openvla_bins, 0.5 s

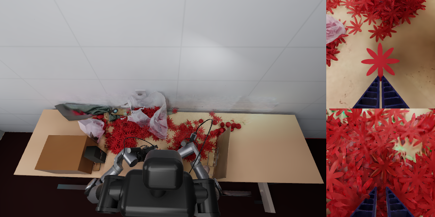R 229 302 1337, 24 2 97, 90 38 -23, 17. L -63 361 1265, 60 15 78, 42 78 -47, 6. Camera 1359, -2 -50 -87

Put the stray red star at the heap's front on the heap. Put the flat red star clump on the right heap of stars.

127 128 123 128 128 128 41 169 110 137 129 138 137 0
